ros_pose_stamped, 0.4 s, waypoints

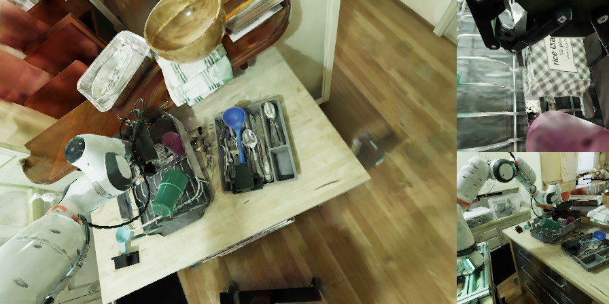R 750 147 77, 23 4 -97, 95 20 23, 85. Camera 432 -375 766, 34 29 -89, -12 -93 -34
pose: {position: {x: 0.7496, y: 0.1465, z: 0.0767}, orientation: {x: 0.624, y: 0.772, z: 0.090, w: 0.076}}
gripper: {position: 0.0847}

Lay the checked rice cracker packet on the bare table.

pose: {position: {x: 0.7430, y: 0.1438, z: 0.0815}, orientation: {x: 0.618, y: 0.780, z: 0.077, w: 0.060}}
